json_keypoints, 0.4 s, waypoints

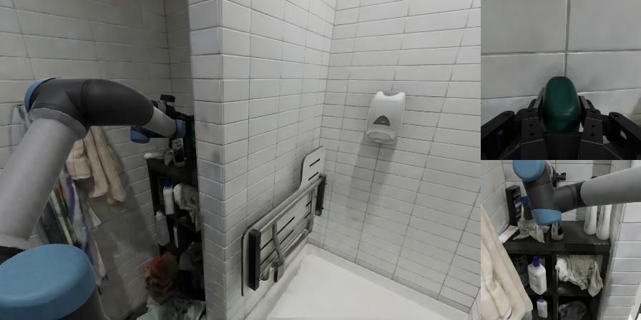R 814 393 330, 89 -29 -34, -31 -95 1, 41. Camera -98 -383 536, 83 45 -34, 48 -88 0
{"arm": {"points": [707.0, 428.3, 370.9, 823.4, 422.0, 329.4, 804.5, 363.9, 329.8]}}

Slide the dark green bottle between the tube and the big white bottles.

{"arm": {"points": [675.8, 378.5, 384.3, 785.0, 348.7, 343.0, 777.6, 328.9, 343.1]}}
